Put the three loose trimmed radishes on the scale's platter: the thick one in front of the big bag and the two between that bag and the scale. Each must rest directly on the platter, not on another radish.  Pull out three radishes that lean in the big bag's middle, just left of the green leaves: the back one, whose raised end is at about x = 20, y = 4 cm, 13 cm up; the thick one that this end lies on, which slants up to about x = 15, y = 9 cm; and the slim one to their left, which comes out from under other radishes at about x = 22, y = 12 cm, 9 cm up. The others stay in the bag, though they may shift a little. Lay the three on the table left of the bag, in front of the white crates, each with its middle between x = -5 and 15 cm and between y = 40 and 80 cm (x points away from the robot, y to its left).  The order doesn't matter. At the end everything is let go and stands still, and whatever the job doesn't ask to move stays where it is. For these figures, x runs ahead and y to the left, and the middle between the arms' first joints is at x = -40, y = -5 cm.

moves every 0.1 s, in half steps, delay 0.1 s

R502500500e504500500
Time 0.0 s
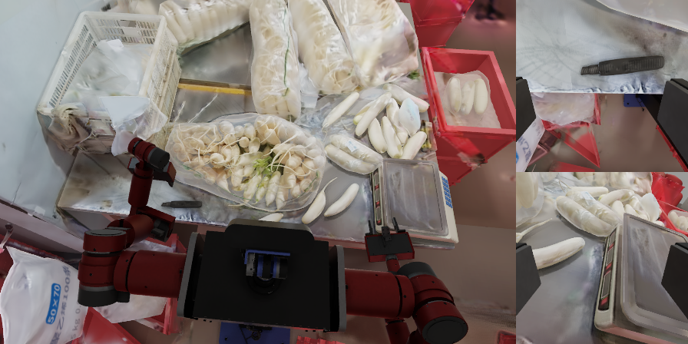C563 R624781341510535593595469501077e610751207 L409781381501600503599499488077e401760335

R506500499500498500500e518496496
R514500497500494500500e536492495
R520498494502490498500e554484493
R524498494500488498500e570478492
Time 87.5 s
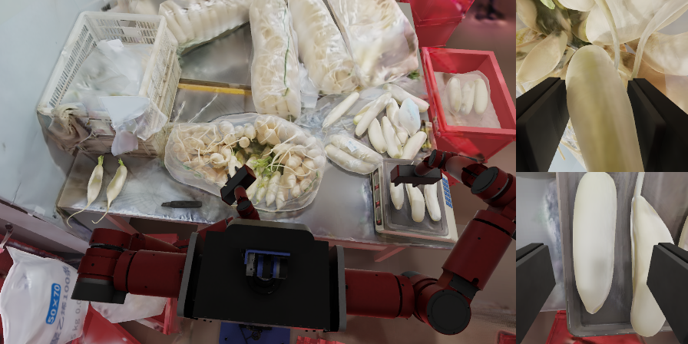C563 R653778379513598515599489489058e640659321 L480789397481560578432549446035e440769308

L502488474
L502488474e509504469
L502488474e511504467
L502490474
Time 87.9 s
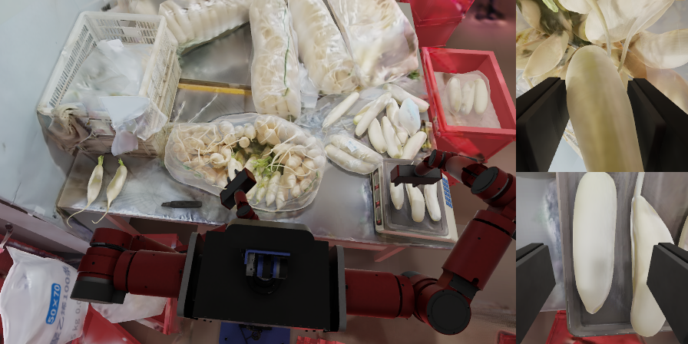C563 R653778379513598515599489489058e640659321 L480787392481560578432549446035e441770304

L507480485497514494490
L512472495495526488490
L512470497495530488490
L512470497495530488490e488510483
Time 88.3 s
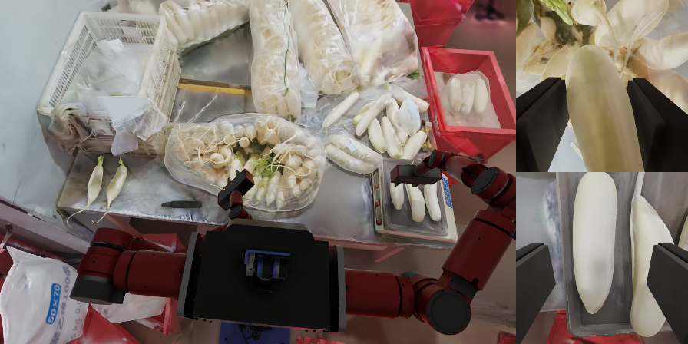C563 R653778379513598515599489489058e640659321 L482782389495563578428552454035e439772301

L512468497495530486490e495506484
L512470495495530486490
L512468497495530486490
L512466499495528486490
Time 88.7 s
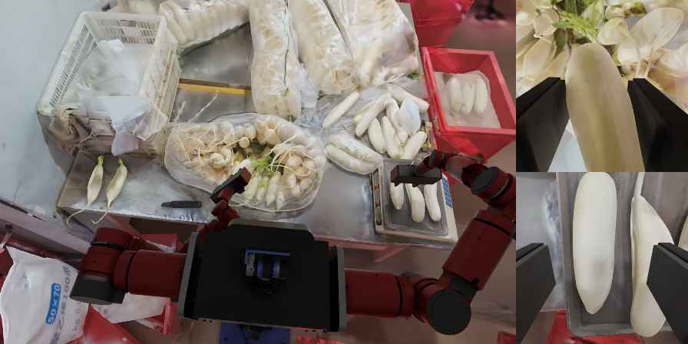C563 R653778379513598515599489489058e640659321 L485775388519565573424557469035e436773301

L496460520495528492490
L482456542494528497490
L477448552494526497490
L475446555494528497490
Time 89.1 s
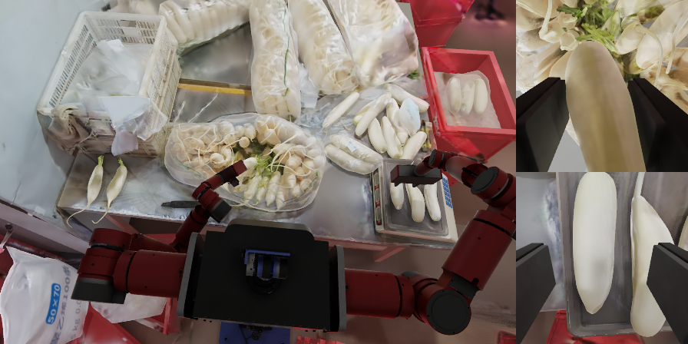C563 R653778379513598515599489489058e640659321 L484768393538568563421559483035e435770310

L475446555493528495490
L475446555496526496490
L475448553496526496490
L473448553494526497490
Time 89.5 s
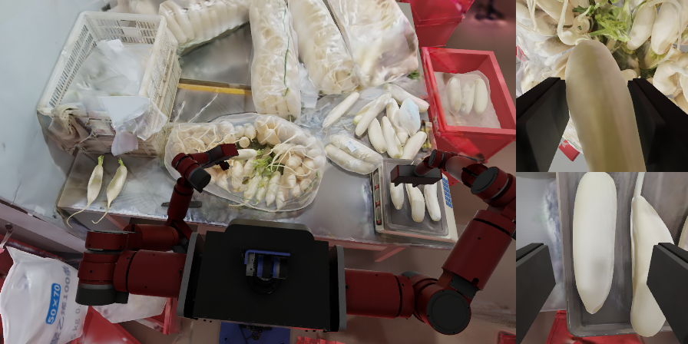C563 R653778379513598515599489489058e640659321 L480758403552570549421561497034e432762327

L467450529495520486490
L460452506496514478490
L457460494494512474490
L457460494494512474490
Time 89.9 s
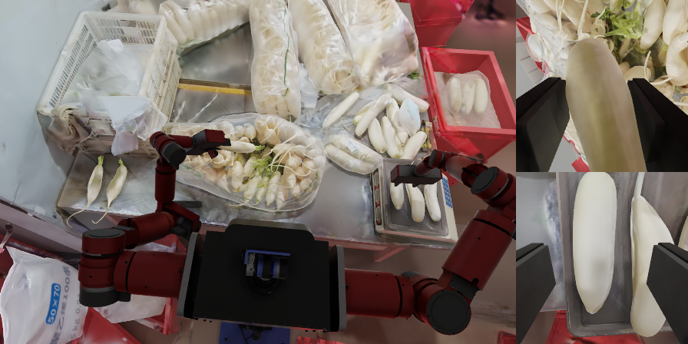C563 R653778379513598515599489489058e640659321 L473749407567565536429570505034e426754338

L457460494494512474490
L457458494494512474490
L457458496494512474490
L459460494494512474490
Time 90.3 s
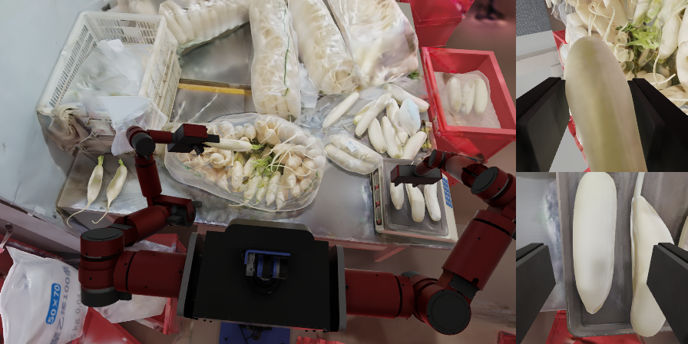C563 R653778379513598515599489489058e640659321 L465740405582552525445583507034e421751341

L476478498497506486490
L490494503
hold
Le510498499
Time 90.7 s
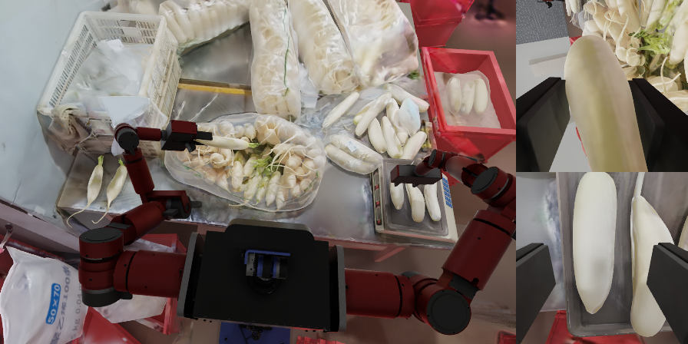C563 R653778379513598515599489489058e640659321 L461736404587545521452588507034e417750343

L500504496498498496490e501508494
L501514490489496485490e500524478
L492534479477492470490e506542459
L485544469466486457490e512556437
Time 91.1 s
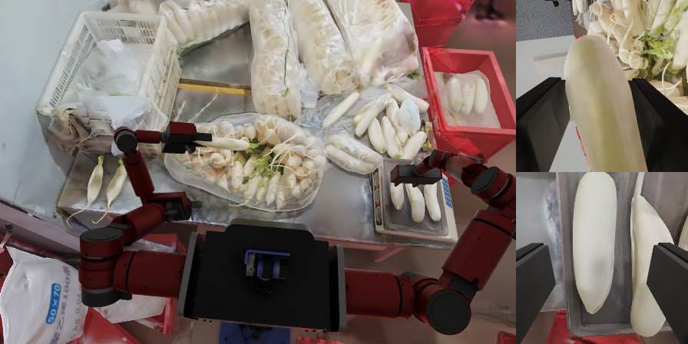C563 R653778379513598515599489489058e640659321 L460738403590539520460592501034e418753340

L472556462457478448490e515566418
L452564458452472442490e519568400
L431570452448466439490e520562386
L410574444448460439490e522554373
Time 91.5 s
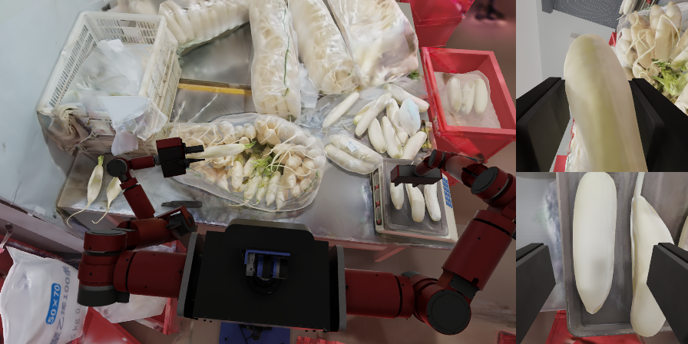C563 R653778379513598515599489489058e640659321 L453748395595508530503595468034e421765322

L391578434450454442490e524542365
L379578425453450446490e526528365
L373574413456450454490e524514371
L375564407460452463490e523502381
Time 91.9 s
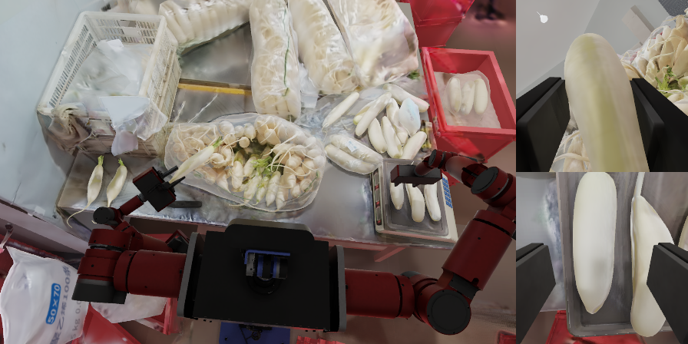C563 R653778379513598515599489489058e640659321 L429762381577485562554567449034e426773295

L385550406467456473490e521494398
L406536414476462480490e518488416
L431524432483472488490e514488438
L462516457489484493490e509492465
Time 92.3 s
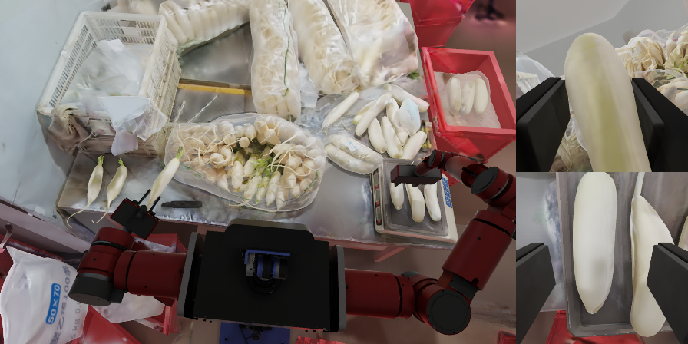C563 R653778379513598515599489489058e640659321 L406771363552487585580543458034e429773276

L486508483496494498490e505496487
L497504494
hold
hold
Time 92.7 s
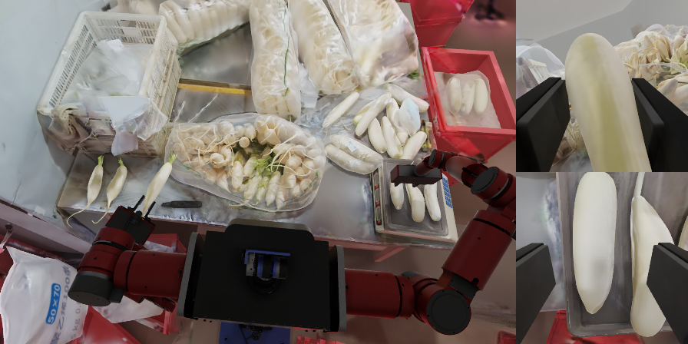C563 R653778379513598515599489489058e640659321 L403772360547488587583541461034e429772272

hold
L483518512493496495490e490504503
L438560542478486482490e465514513
L388606571463476471490e434522524
L357638582455470470490e411524534
L352648574455468472490e407518537
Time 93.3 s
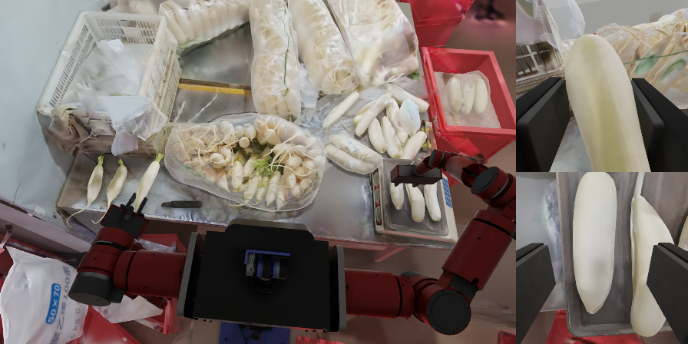C563 R653778379513598515599489489058e640659321 L385789370533501594593518467033e421775275

L372624554462472479490e419510534
L418578530475482490490e448504523
L469528513490494499490e479502510
L496504502
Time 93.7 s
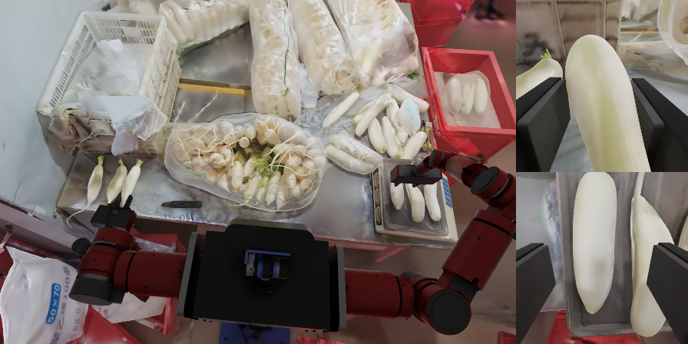C563 R653778379513598515599489489058e640659321 L363811379518520596598500482033e407777281

hold
hold
hold
L500510500
L500518500
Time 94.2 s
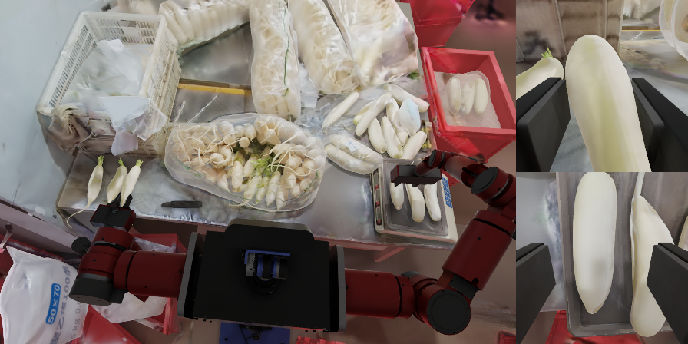C563 R653778379513598515599489489058e640659321 L363811380517521596598500482033e407777281

L500518500
L500516500
L498516502
L498514502
